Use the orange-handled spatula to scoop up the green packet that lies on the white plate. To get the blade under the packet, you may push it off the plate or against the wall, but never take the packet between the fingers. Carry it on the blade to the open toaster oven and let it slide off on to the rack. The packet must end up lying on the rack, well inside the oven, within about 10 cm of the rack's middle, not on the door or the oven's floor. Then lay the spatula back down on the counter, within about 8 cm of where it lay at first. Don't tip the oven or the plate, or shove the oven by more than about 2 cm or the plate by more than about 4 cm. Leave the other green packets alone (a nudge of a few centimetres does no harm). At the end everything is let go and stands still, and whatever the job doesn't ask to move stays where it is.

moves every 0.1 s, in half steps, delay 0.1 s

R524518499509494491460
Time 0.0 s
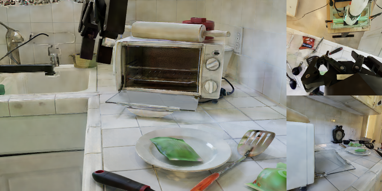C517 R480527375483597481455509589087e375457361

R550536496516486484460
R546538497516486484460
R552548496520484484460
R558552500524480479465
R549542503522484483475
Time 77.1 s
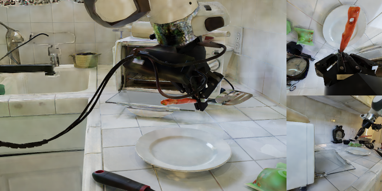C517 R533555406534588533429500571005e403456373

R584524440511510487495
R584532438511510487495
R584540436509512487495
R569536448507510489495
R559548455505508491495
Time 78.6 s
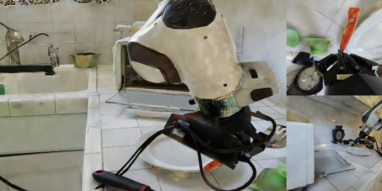C517 R553577392543582538436498577005e427464374

R510522485497502494495
R508522485498504496495
R508524485498504496495
R508520485500504496495
R508516485499504494495
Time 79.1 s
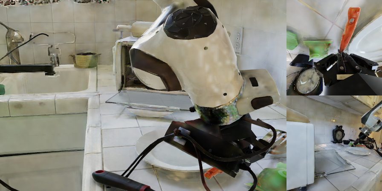C517 R553580391542582538435498576005e429465374

R508510485499504494495
R508506485499504494495
R506506485498504496495
R506506485498504496495
R505506487
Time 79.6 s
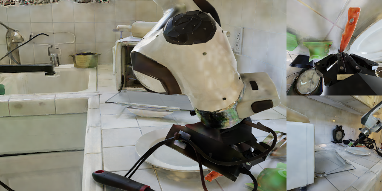C517 R554581391544582538436498577005e430466373

R503506492
R500502496
hold
hold
hold
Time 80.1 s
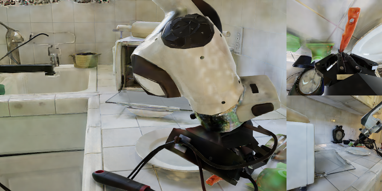C517 R554582389545581537437500577005e431466373

hold
hold
R498498500500500500515
R498498500500500500515
R498498500500500500513
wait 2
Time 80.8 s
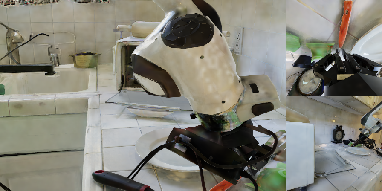C517 R555581390545581537437500577020e430466373

hold
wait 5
R498470500
R498438500
R494410499
R488392497
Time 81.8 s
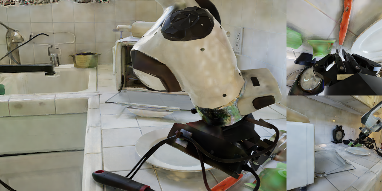C517 R556577389546581537437501577019e428465373

R475382493502500504540
R464378486503500506540
R449374475501500506540
R438372469501500508540
R432370463499500508540
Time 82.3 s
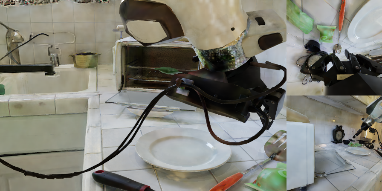C517 R555553387548579538437502577047e416460371

R427368460499500508535
R442412468499500508526
R455458479499502508516
R470500487497502510507
R481522492497502510500
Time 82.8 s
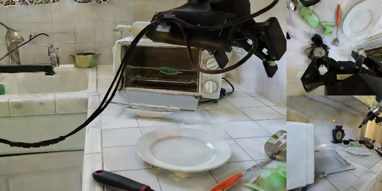C517 R547531383548578539436501577088e401456369

R487526493497502510500
R491520493497502508500
R495514492497500506500
R499506494
R502502496
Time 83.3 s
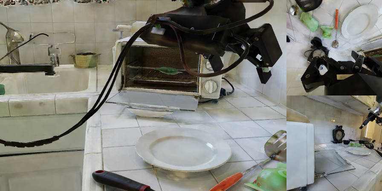C517 R545534382546581537436500577088e400456369

R504500498
R504498498
R506498499
R506498499
R506496501
R504496502
R504498502
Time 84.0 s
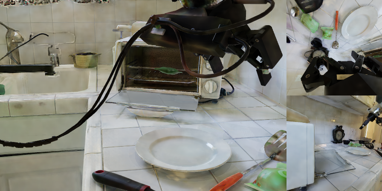C517 R545534382545581537437500577088e400456369

hold
hold
hold
hold
hold
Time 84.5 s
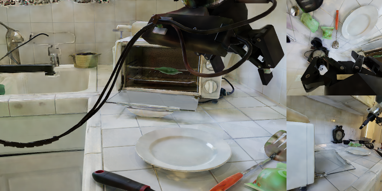C517 R545534382545581537436500577088e401456369

hold
hold
hold
hold
hold
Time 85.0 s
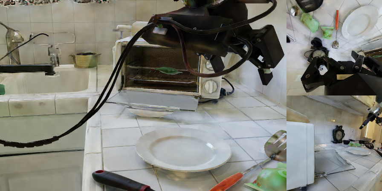C517 R545534382545581537436500577088e401456369

hold
hold
hold
hold
hold
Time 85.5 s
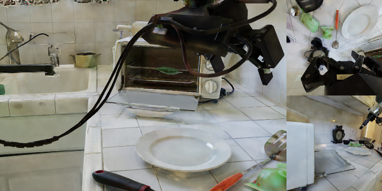C517 R545534382545581537436500577088e401456369

done
